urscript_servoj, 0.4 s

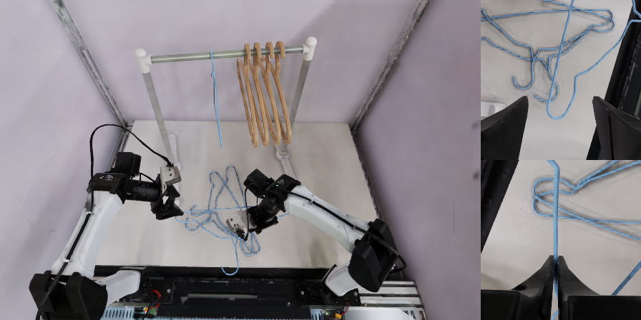R joints 46 90 73 -66 -22 -74, 182 -74 141, -18 35 -92, 86 51 2, 3. L joints -2 70 65 -65 51 55, 226 185 221, 19 -79 -58, -94 -32 14, 66. Camera -116 -4 958, 57 0 -82, 1 -100 1
servoj([0.7985, 1.5640, 1.2771, -1.1522, -0.3913, -1.2840]) # right
rq_move(246) # right
servoj([-0.0422, 1.2285, 1.1371, -1.1380, 0.8934, 0.9625]) # left
rq_move(60) # left

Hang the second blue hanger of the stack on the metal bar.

servoj([0.7882, 1.5344, 1.2658, -1.1911, -0.4379, -1.3065]) # right
rq_move(255) # right
servoj([-0.0505, 1.1907, 1.0737, -1.2465, 0.8119, 1.1759]) # left
